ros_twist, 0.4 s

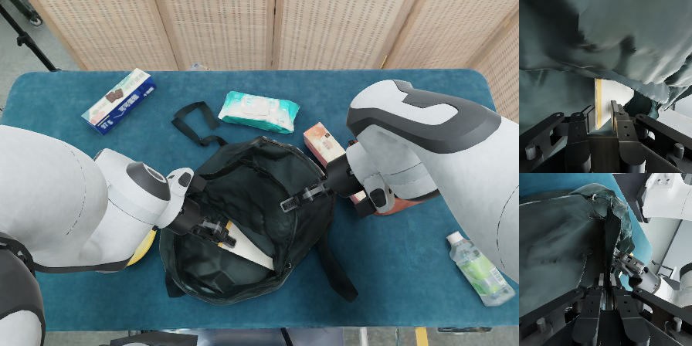R 369 -53 169, -30 72 -62, -47 46 75, 6. L 301 84 61, -23 -69 -69, -13 -68 72, 15. Camera 165 -9 841, 37 4 -93, 9 -100 0

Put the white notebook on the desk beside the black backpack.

right_twist: {linear: {x: 0.001, y: 0.000, z: 0.001}, angular: {x: 0.00, y: 0.00, z: 0.00}}
right_gripper: {position: 0.000}
left_twist: {linear: {x: 0.009, y: 0.049, z: 0.030}, angular: {x: -0.04, y: 0.21, z: -0.18}}
left_gripper: {position: 0.000}
